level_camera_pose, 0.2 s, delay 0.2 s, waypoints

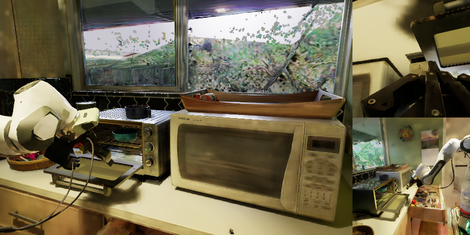R -231 290 721, 39 78 48, -76 -2 65, 1. Camera 438, 0 19 98, 100 1 0
R442573430539578548424498565001

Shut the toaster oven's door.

R440585410537581546422500563000
